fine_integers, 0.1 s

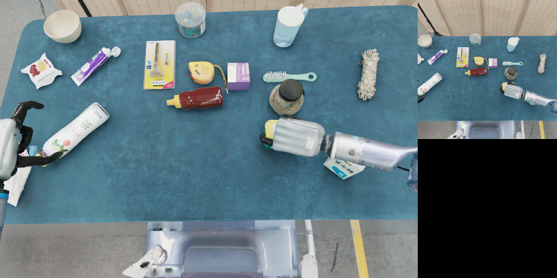R 393 -170 62, 25 1 -97, -3 100 0, 84, tips -32 80 124, -43 152 130, -41 81 83, -51 85 62, -65 76 51. L 338 355 227, 55 -39 -74, 83 26 49, 91, tips -17 72 137, -10 152 144, 11 77 95, 23 85 78, 40 86 69. Camera 150 0 715, 33 4 -94, 1 -100 -4
39284,-17015,6191,-371,28893,62,8416,-3190,8036,12447,-4342,15165,12954,-4138,8127,8296,-5150,8471,6214,-6524,7592,5081,33818,35542,22713,15640,18233,939,9054,-1736,7189,13668,-1043,15183,14442,1061,7672,9527,2335,8461,7759,3956,8620,6864

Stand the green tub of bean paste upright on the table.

39509,-17011,5629,-292,28798,-59,3793,-3198,7998,12468,-4344,15136,12959,-4138,8127,8296,-5149,8471,6214,-6524,7592,5081,33817,35513,22698,15640,18230,941,9493,-1727,7266,13629,-1021,15105,14458,1061,7672,9527,2335,8461,7758,3956,8620,6863
